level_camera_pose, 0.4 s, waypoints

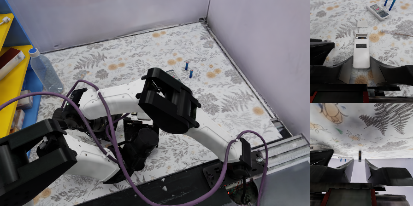R -146 662 416, 18 87 46, -93 0 37, 38. L -40 680 369, 11 37 92, 99 0 -11, 55. Camera 702, 0 82 57, 100 0 0
R464665354518587546407500537038 L490670342511537592599500489055

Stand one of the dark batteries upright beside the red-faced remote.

R465655355519587546408500539038 L490670342510537593599500489040
